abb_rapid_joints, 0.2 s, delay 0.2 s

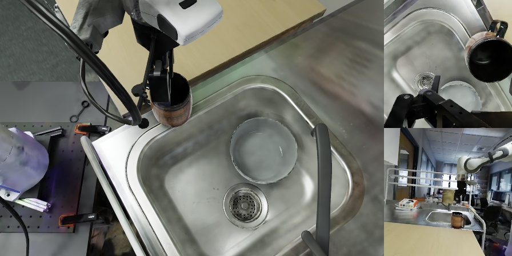R joints -1 -25 12 -139 0 113 11, 404 67 183, 0 -9 -100, 3 100 -9, 87. Camera 452 -216 627, 0 40 -92, 100 1 0
MoveAbsJ [-1.4,-24.9,12.1,-138.8,0.2,113.1,10.9], vmax, fine, tool0;
g_MoveTo 87.4;

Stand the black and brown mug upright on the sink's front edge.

Stop;
